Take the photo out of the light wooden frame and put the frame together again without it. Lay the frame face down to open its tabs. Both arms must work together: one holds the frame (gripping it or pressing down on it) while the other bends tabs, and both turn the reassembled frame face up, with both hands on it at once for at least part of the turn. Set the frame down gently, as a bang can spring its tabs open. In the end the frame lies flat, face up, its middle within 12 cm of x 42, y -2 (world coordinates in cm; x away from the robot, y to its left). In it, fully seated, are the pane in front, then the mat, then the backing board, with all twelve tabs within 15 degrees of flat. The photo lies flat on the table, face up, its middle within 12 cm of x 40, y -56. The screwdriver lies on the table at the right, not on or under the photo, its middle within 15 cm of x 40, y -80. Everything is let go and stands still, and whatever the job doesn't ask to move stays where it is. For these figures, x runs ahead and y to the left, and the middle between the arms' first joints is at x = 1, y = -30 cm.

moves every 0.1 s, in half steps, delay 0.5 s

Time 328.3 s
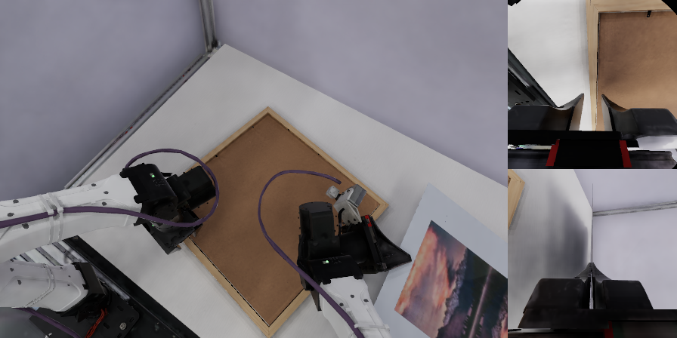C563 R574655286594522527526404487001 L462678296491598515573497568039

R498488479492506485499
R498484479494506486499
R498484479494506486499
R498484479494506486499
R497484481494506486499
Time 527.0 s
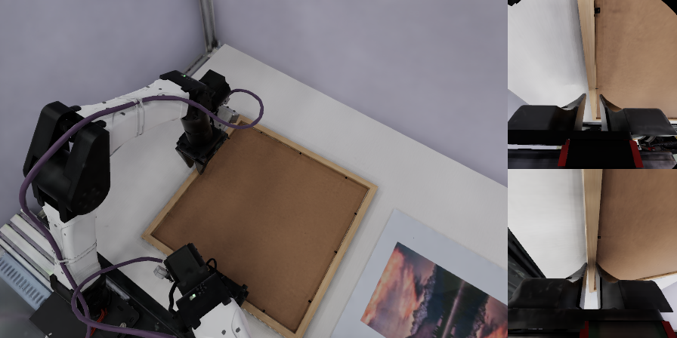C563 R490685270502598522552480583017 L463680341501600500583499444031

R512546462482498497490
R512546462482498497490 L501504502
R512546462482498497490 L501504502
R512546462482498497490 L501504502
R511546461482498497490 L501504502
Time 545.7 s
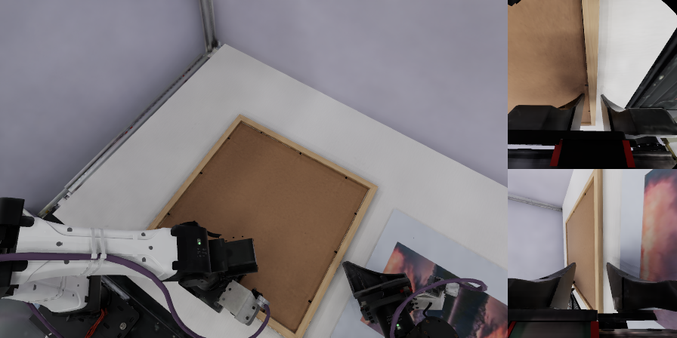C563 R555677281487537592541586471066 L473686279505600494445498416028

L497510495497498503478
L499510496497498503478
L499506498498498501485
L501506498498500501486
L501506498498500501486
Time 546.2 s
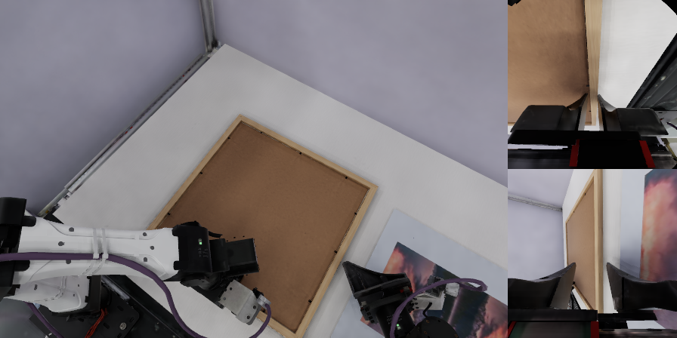C563 R555677281487537592541586471066 L473686279504600494445498416023

L497504495
L491504494
L491504494
L491504495
L491504495
L491504495
L491504495
L491504495
L491504495
L491504495
R498500501 L495498496
R495500503 L498492499500500500490
R495502505 L498484499498500501490
R492502506 L498478499496500501490
R490502508 L498468499491500502490
R491498510 L502458499489500501490
R492496512502502501500 L502448499487500503490
R494496513 L502444499485500502490
R496496514504506501500 L504442501485500502490
R498494514504506501500 L504442501484500504490
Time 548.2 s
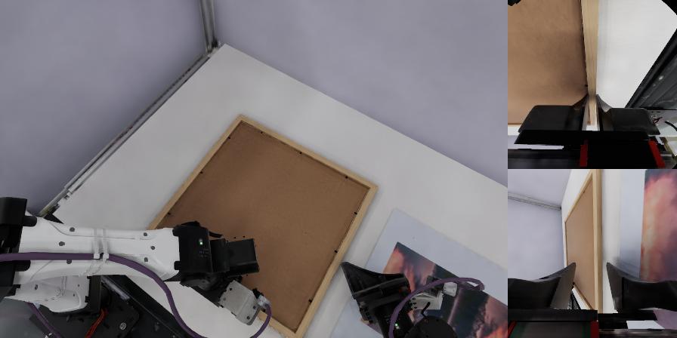C563 R554678281486538591541586470066 L472685278504600493446496416015

R500490515506506502500 L502452499487500503490
R502488515506506500500 L502458499489500503490
R504486516508506500500 L502462499489500501490
R502486515508506500500 L504460499489500501490
R504486516508506500500 L504464499492500500490
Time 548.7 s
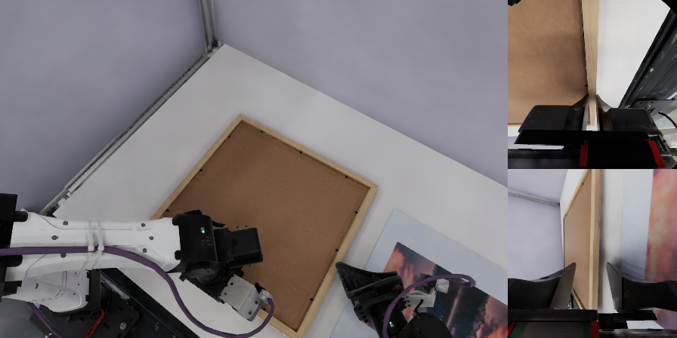C563 R551680281484540590541586470066 L472679279501599487446490416015

R502484515508506500500 L504466499492500500490
R502486515508506500500 L504466499492500500490
R502486515508506500500 L504466499492500500490
R500488516508506500500 L504468499492500500490
R500486516508506500500 L504470499492500500490
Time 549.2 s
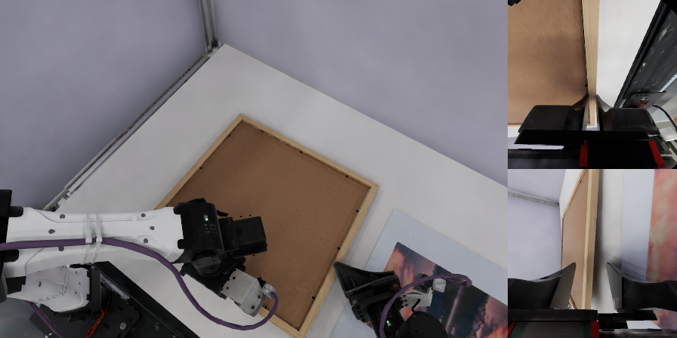C563 R551680281483539590540586470066 L473674279498599484446485417015

R500486515506506500500 L502474499494500498490
R503486513506506502500 L502478499494500498490
R505486512506508502500 L502480499
R507486512506506500500 L502480499
R507486512506506500500 L502480499
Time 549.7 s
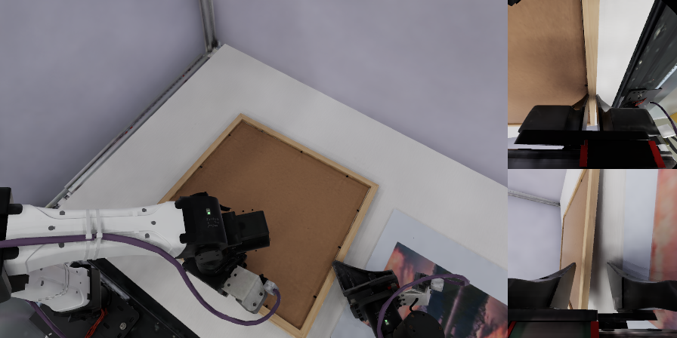C563 R550680282483538591540587471066 L473672279497598482447483417015

R506488510504506499500 L502482499
R504490507 L503488497
R501494504 L503492497
R501496502 L503496497
R501496502 L503496497
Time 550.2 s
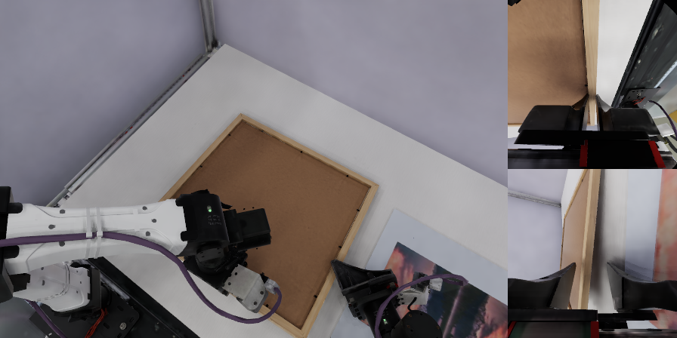C563 R550680283484537591539587471066 L473671280497598481447482417015

L503496497
L503496497
L502498499
L503498497
hold
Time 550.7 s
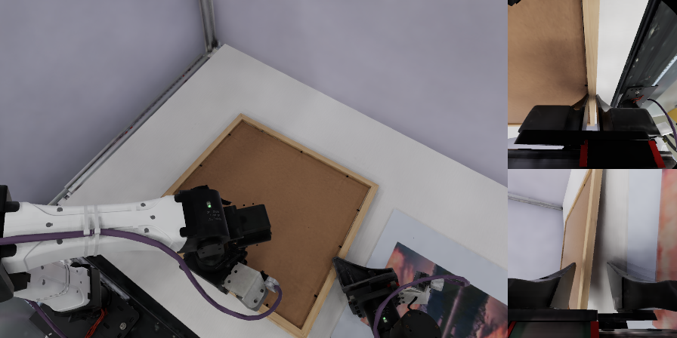C563 R550679284486537592539588471066 L473670280497598480447481417015

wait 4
R496500501
R491500504501498498500
R483500508
R480498511
R477500516
R476502518
R476506518
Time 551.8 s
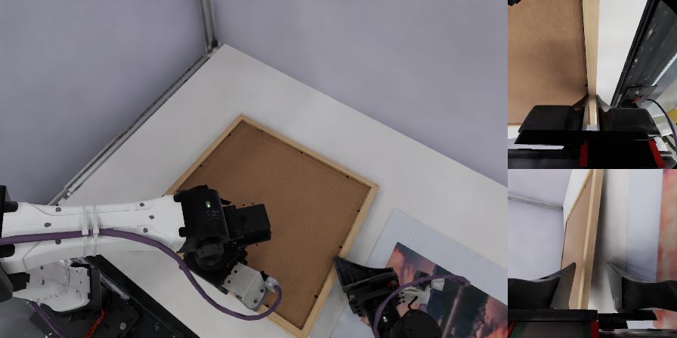C563 R550679284486536592539588471066 L473669279498598479447481417015

R476510518
R479514517497504503500
R481514516497504503500
R486512513497506503500
R489508511
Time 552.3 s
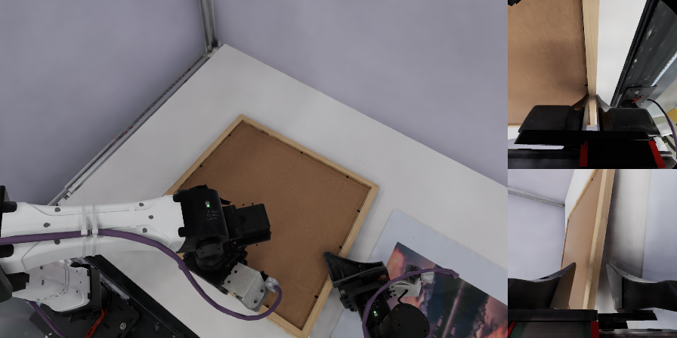C563 R544677287484535592541588474066 L473669279498598479447481417015

R496510507498504501492 L498502501
R495512505499500502492
R493508502499498502492 L498504501501500498490
R494502500 L498506499
R494494498499498504500 L496510499502502494490
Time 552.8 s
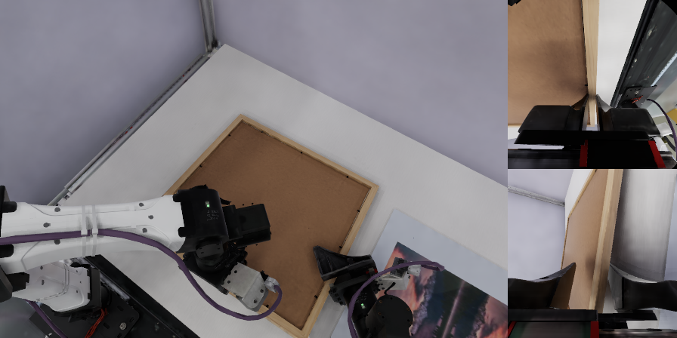C563 R541678290486535592540587473066 L473669279498598479447481417015

R494488498500498506500 L494514498502502492490
R494480498503498511493 L494516500503502490490
R494474498505498514493 L493516502503500488490
R496466499510496517490 L495518503503500488490
R498458499516496519494 L498518501504502486490
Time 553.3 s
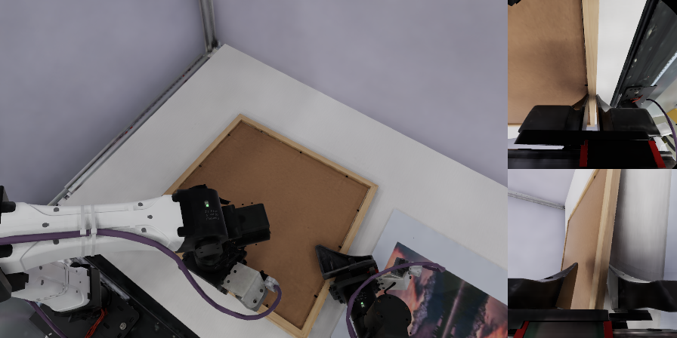C563 R541678290487535593540587472057 L473669279498598479447481417015

R498452499519496522491 L501518504502502486490
R500448500525496523494 L503520505504502485490
R501450498525496523491 L505520505504502485490
R497452497525496523494 L503522505504502486490
R495458496523496521493 L502522507505502489490
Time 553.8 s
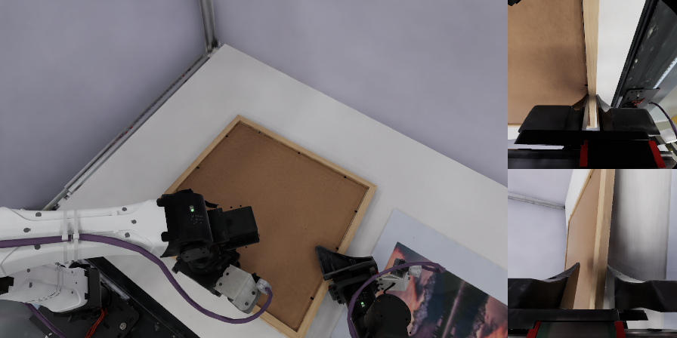C563 R540678290485536592534589471046 L471671278504598480446485417015

R495458496522496518500 L502522507505504489490
R495460496521494514495 L503520505505504489490
R493460496518494511500 L503520505505504491490
R493464494516494509500 L505518505504504493490
R495470495513496506500 L504518507504504495490
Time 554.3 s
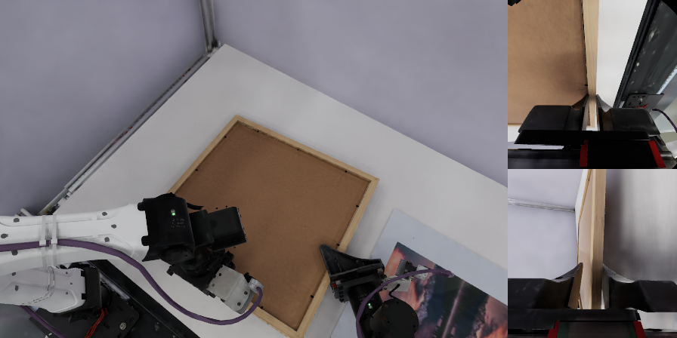C563 R541673291483527595523595477036 L471672278513597480447490416015

R496476493514496504484 L504516507505504495490
R496482493514494504484 L505516505505504497490
R496484493512494501472 L505514505505504497490
R496486493512494501482 L504516507
R494486492512494501483 L502514509
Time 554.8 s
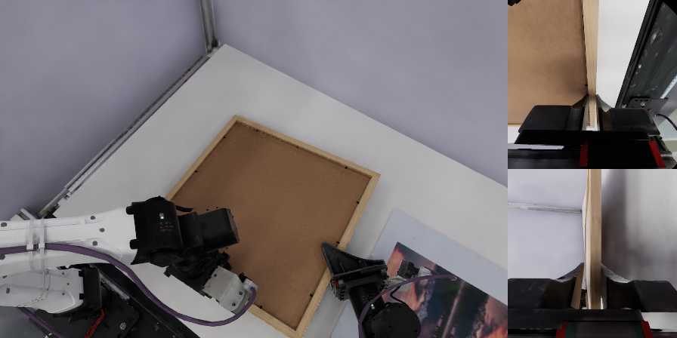C563 R541671291482522596517597481030 L470674278518597481447493416015

R494486492510494501483 L502512509
R494486492510494503490 L502508507
R494484492510494503490 L503506505
R492486492510494503490 L501504504
R492486492510494503490 L500504506
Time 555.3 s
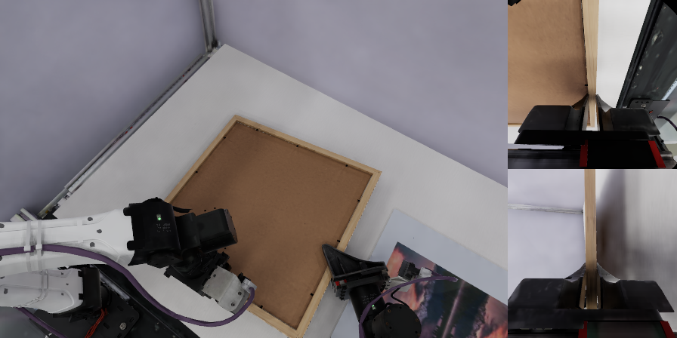C563 R541671292482521596516597482018 L471675278519596481447494416015

R492486492508494502490 L498502506
R491486494508494500490 L497502503
R493486496506494500490
R492488498506494500490
R492490498504496499490
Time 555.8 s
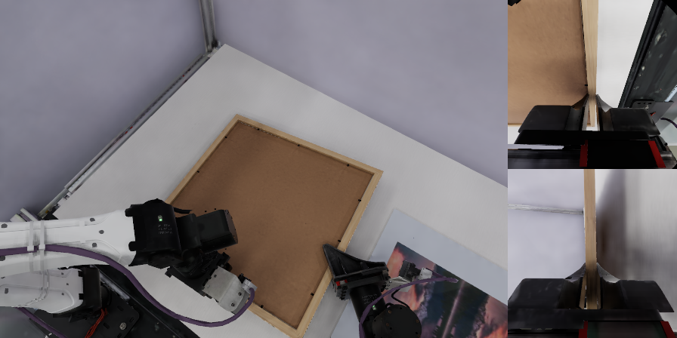C563 R542671291483520596516597483018 L471675278520596482446495416015

R492492500504496499490 L496500501
R494492500
R494492500
R494492500
R494492500
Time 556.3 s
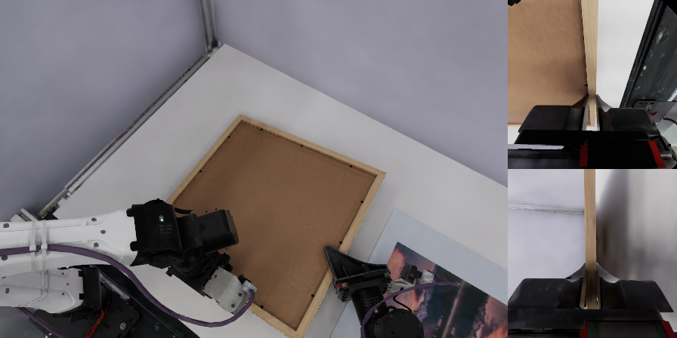C563 R542670291482518597515598485017 L471676279519596482444496417015

R496494501
R498494501
R498494501
R498494501
R498496501
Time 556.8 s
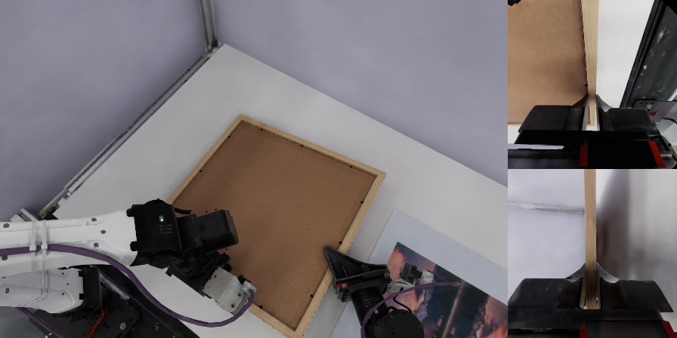C563 R542670290481518597515598485017 L471676279519597483444496417015

R499496502
L502500499498500499490
L502500499498500499514
L502502499498500499512
L503498497498500499522
R508502502 L501496496498500499512
R514506504496508501490 L496478499498500499511
R515506504496508501490 L491460504
R515506504496508501490 L485430508
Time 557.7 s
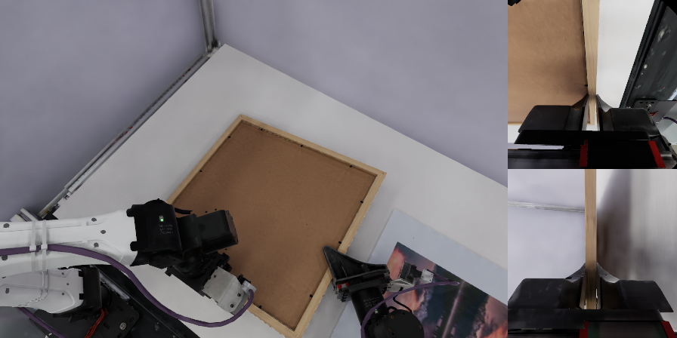C563 R540669290478516596517598488017 L471676279519597483444496417027

R514506504496508501490 L482406512
R514506504496508501490 L480416511
R516498502494506498490 L469420514498504501506
R518488501493506496490 L457426519496504507506
R517484498493506496490 L458424526496504507505
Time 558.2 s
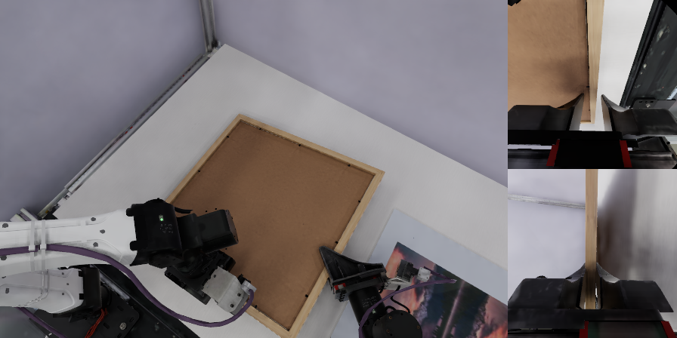C563 R539669290477515596517598489017 L471673279518597483445496417039

R522470496490504491490 L494426523497492497511
R527460493489504489490 L524436517496482491511
R539446488487504486490 L556440515494468486507
R545438485486504482490 L573440520492458483500
R550440483486502482490 L580440520491452479500
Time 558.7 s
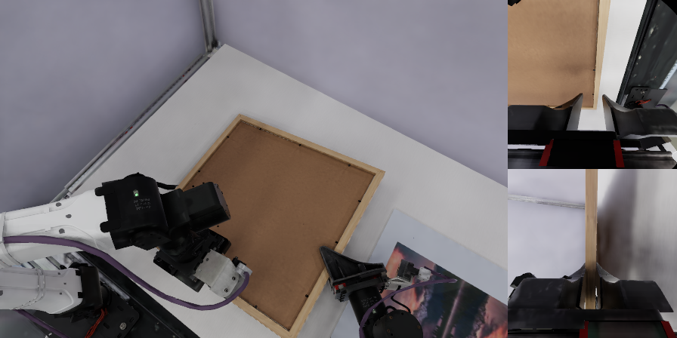C563 R539667290478517596518598487017 L469656286521597486448499415047

R551444479486500484490 L582440520492450477500
R540462482489498487490 L564452515493460479500
R539466478489496489490 L568450518491460479500
R538468473489494489490 L571448520492458477500
R532470475491492489490 L564452517493464479500
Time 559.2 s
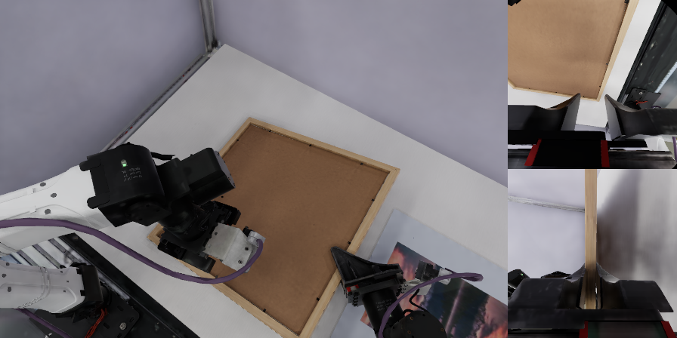C563 R547656287483524596526595481017 L479646290532594490464503407055

R537468471491494489490 L569446519492462475500
R539464469491492489490 L574444518492462475500
R530470473492492490490 L564450515494468478500
R535464470491492489490 L572446518492466475500
R536460466491492489490 L574444516488462474500
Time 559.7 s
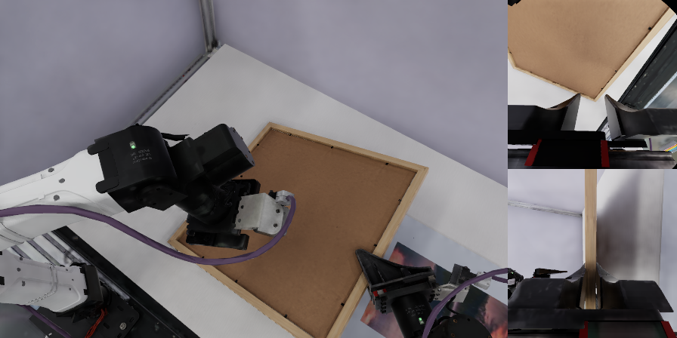C563 R556650283486529595531592476017 L491638293544590495487501401055

R526464472492490490490 L565448514490468476500
R532462467492492490490 L573444514489466472500
R532458465491490489490 L575440512485464471500
R522462471492488492490 L565446512488470474500
R528458464492490490490 L573440514487468472500
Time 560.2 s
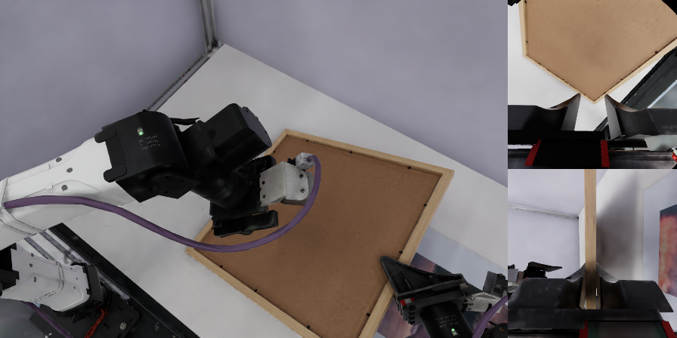C563 R563645279488534593536589472017 L500632295553585500505497400055

R531456461492490490490 L573440512483464471500
R537450454491488489490 L586430513478460465500
R544444452489488487490 L593424515475458462500
R542444453489486487490 L591424515474458460500
R537448456489484489490 L592424513472460459500
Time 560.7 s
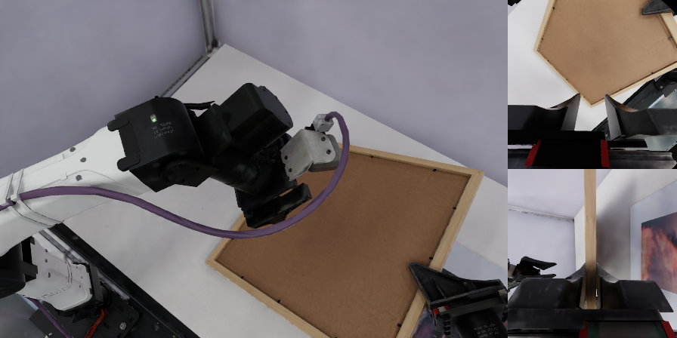C563 R573639275492539592541585468017 L511625297562578504523487404055

R530452460487482488490 L589424510470460459500
R525454461484482489490 L589422510468462458500
R521452462484482489490 L588422512468462458500
R518452464482482489490 L586422511465464459500
R508454469482484489490 L584422511464466459500
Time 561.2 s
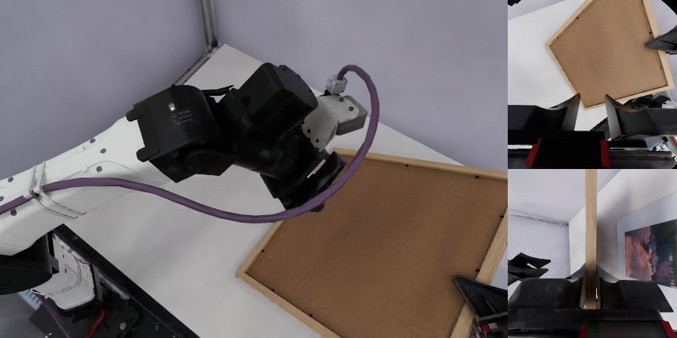C563 R586628268500544590549578462017 L525616299573568509541468414055

R501456475482484489490 L580422510464466459500
R481460485480486488490 L576426508462468458500
R469462493480488488490 L575424508462468458500
R456466502480490488490 L575424508460470456500
R445470512480490488490 L572422509460470456500
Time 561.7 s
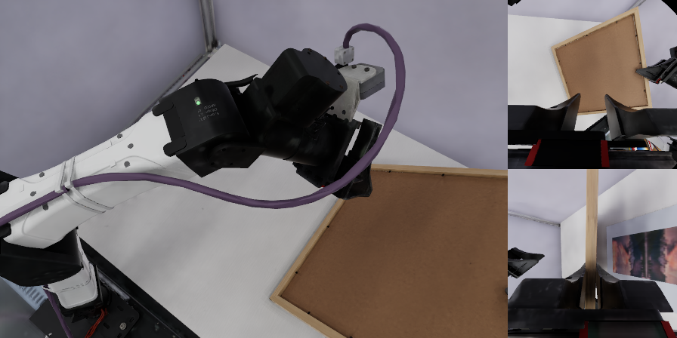C563 R596616263504552585561566456017 L542607301582555513550442436055

R452482510483490493490 L558430508467476462500
R464492505488492499490 L544436506476482466500
R475500499489494503490 L532444503483486472500
R479502501491496504490 L526448503486488475500
R479502502491496504490 L526450503490490476500
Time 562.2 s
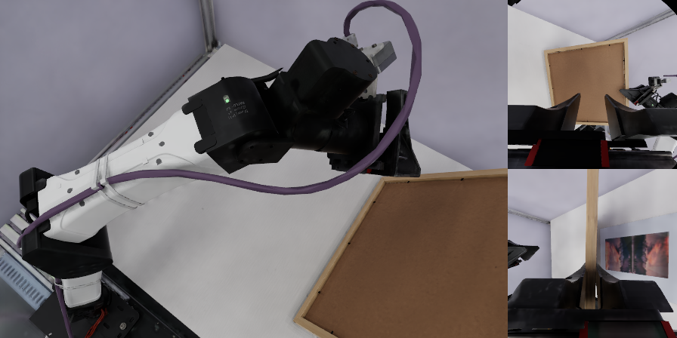C563 R593606264510559580570553452017 L554600302588544517547420462055

R477504502491496504490 L528452504491492479500
R481506501493496504490 L522458502495494482500
R484508500492496506490 L516462500498496483500
R486508498492494506490 L509470498501496488500
R486508498492494506490 L507472498503498488500
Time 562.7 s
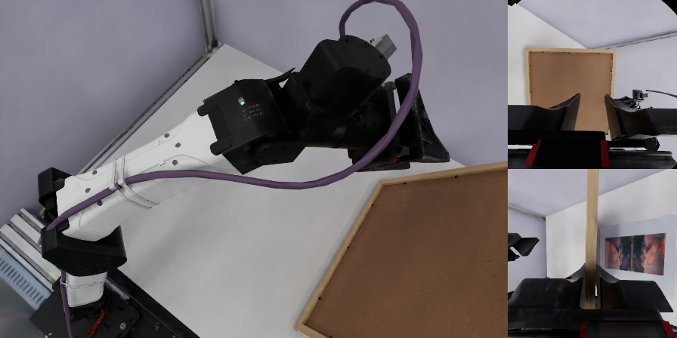C563 R591604265511561579572550451017 L559596302590538519542413475055

R486510496494496507490 L507474498503498490500
R486510496494496507490 L504474499503498490500
R486510496494496507490 L504478499502498492500
R488510497494496507490 L502480499504498493500
R490510497495496505490 L500484500
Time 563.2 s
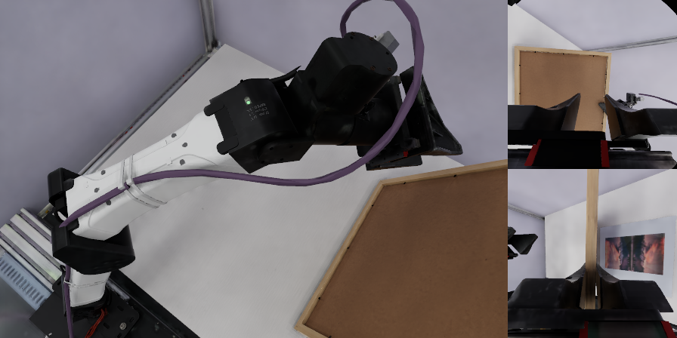C563 R590603265512561578572549451017 L561594303592535519539410479055

R492510498497496503490 L499488502
R492508498 L496494501
R492508498 L496496501
R494508498 L496498499
R494508498 L496498499
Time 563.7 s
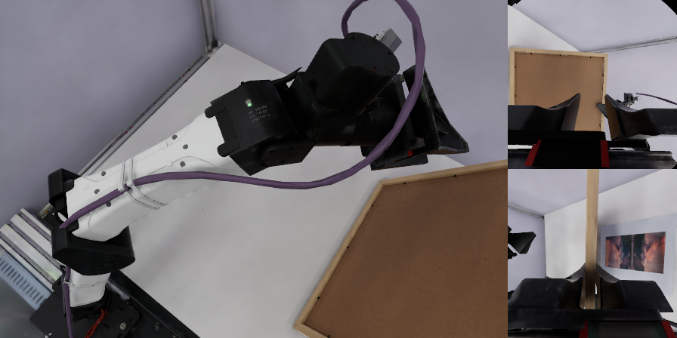C563 R589604265511563577572549450017 L562591302593532521536409478055

R494508498 L496498499
R494508498 L496498499
R494508498 L496498499
R494508498 L496498499
R496508499 L496498499
R496506499 L496498499
R498506499 L496498499
R498506499 L496498499
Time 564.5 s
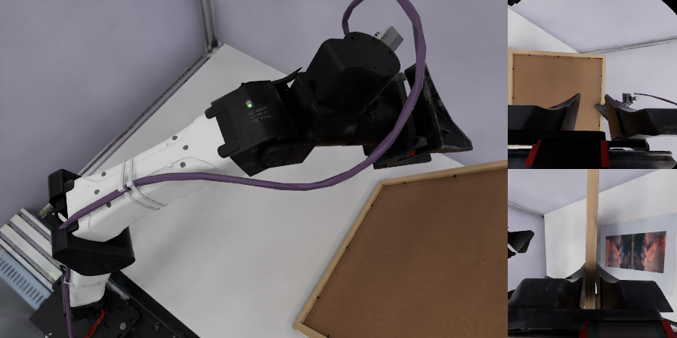C563 R589604265510563577572549451017 L562591302593531521535409478055

R500506500 L496498499
R501504498
hold
hold
hold
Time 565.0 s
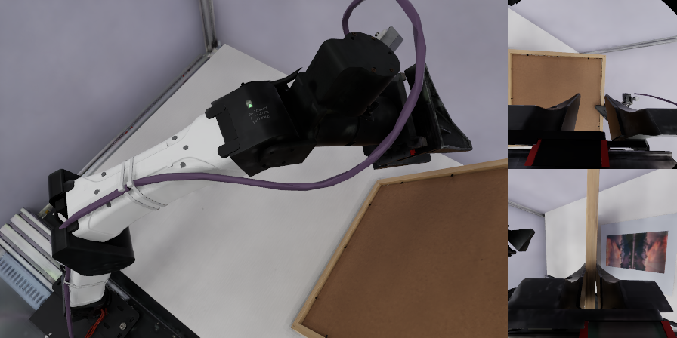C563 R588604265509563577572550452017 L562591302593531521535409478055

hold
R496500501497504497490
R486498505495504496490
R478492511494504492490
R474486513492504490490
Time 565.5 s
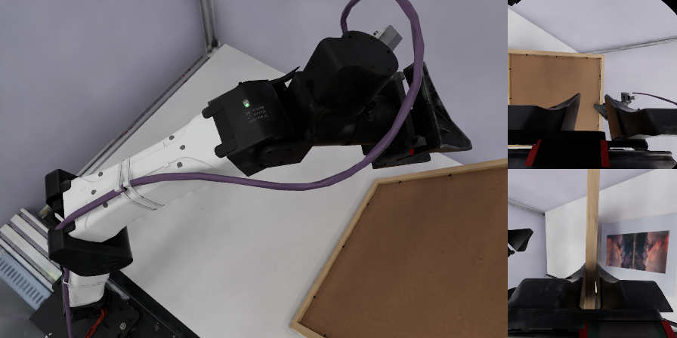C563 R588604265508563577572550452017 L562590302593531521535409478055

R475480514492506490515
R480474513492508490515
R480470519500510494530
R481466524506514500518
R477460531515516506522
R473452536520516510511
R470444540525516513507
